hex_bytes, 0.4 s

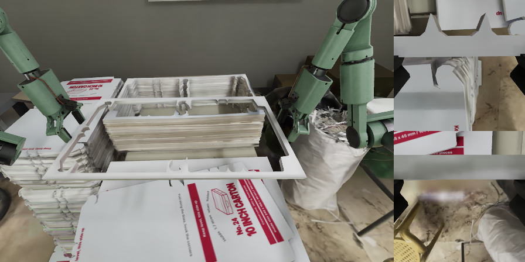R 269 398 446, -14 99 -1, 0 1 100, 75. L -397 400 456, 14 99 -1, 0 -1 -100, 75. Base. Head 0 42. Camera 639, -1 66 75, 100 2 0

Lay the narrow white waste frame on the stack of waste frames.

8018017FA8008008000008007FB7FC8008008000008FF800800800800
